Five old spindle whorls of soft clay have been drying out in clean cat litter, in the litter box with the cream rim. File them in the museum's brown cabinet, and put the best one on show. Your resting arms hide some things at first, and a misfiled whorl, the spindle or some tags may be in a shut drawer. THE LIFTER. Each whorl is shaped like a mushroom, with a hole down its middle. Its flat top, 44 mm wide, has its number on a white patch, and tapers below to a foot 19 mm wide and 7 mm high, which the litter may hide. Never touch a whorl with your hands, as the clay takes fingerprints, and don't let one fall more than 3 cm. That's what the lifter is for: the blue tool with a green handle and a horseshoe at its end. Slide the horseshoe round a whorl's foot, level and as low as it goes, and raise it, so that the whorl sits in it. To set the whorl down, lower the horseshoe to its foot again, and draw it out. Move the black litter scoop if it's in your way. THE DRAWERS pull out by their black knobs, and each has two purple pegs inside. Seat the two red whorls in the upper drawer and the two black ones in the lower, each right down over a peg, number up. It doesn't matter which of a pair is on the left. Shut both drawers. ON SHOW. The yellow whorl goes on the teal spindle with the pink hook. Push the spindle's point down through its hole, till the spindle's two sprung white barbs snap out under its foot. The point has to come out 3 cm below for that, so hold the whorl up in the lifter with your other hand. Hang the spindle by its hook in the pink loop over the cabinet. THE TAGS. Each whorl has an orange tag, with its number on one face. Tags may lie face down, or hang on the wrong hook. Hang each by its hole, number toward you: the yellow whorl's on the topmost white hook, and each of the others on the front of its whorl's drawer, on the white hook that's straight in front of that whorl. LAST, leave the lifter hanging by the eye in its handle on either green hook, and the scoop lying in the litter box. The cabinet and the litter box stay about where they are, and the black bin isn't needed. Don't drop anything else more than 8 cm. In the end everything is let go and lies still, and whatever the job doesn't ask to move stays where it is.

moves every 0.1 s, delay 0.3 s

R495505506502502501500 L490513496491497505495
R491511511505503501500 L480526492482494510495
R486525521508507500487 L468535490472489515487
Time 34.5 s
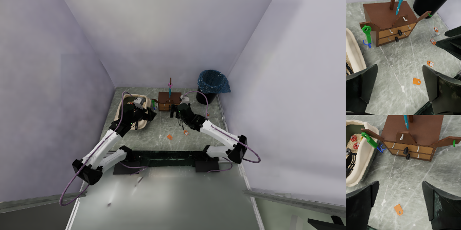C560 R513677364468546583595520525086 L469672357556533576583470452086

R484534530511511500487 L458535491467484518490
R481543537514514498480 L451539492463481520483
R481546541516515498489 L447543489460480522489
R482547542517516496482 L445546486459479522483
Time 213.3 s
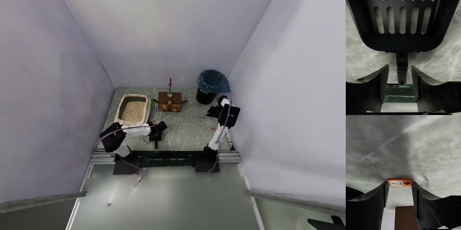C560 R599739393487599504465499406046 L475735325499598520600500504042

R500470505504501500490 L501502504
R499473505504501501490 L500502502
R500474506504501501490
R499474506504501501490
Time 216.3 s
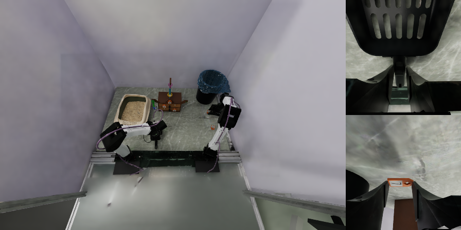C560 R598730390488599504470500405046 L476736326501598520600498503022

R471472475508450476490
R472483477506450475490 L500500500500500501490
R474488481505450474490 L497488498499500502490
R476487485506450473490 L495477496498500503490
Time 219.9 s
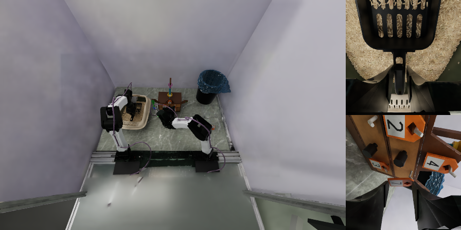C560 R511709390513534593500406534046 L419730383501598518600501494022

R500498500 L501506504502502498490
L501504504
L501503504
L501503504
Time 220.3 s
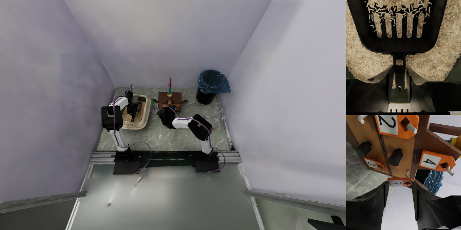C560 R512708390515532594500405532046 L419733383501598519600501493022

L501503503
L501502502
hold
hold
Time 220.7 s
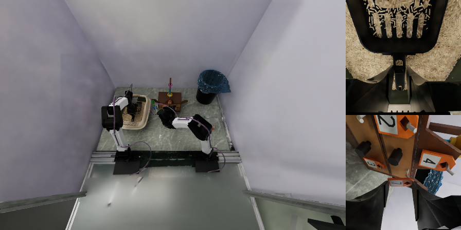C560 R512708390515532594500405532046 L419734384501598520600500493022

hold
hold
hold
hold
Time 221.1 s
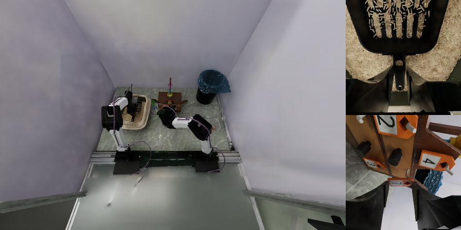C560 R512708391515532594500405532046 L419734384502598521600500492022

R500501502 L501500499500499500515
R500502504499501500490 L501500499500500500515
R500504507 L501500499500499500514
R501506509 L499497501
R503510507 L499497502
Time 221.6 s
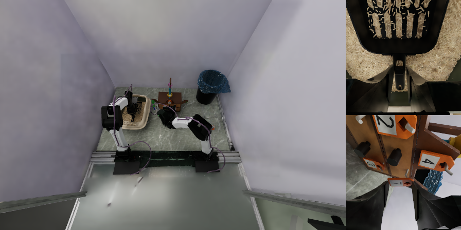C560 R511707391515531594501405532046 L419734384503598520600499492034

R504512504498501498490 L499497502
R502510502 L499486499
R502510502 L499475497499499501500
R502510502 L499457495
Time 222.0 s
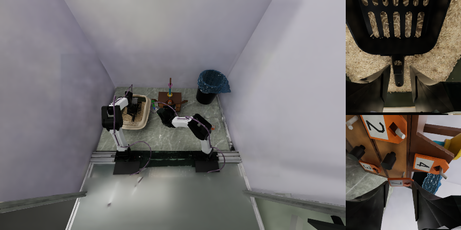C560 R511706392516531594502405531046 L419735384503598520600498492036

R502510502 L499439496
R502510502 L499426498
R502509502 L500420495
R501509501 L500423493501500501500
